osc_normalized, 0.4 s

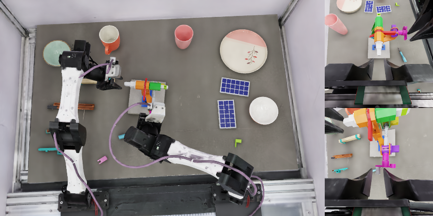R 278 42 147, 78 6 -62, -13 -96 -25, 34. L 431 133 185, -11 -85 -52, -99 13 1, 32. Camera -14 -11 1441, 26 -1 -97, -5 -100 0

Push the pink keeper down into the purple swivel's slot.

[0.000, 0.000, 0.000, 0.000, 0.000, 0.000, 0.20, 0.000, 0.002, 0.003, 0.010, -0.005, 0.004, 0.24]
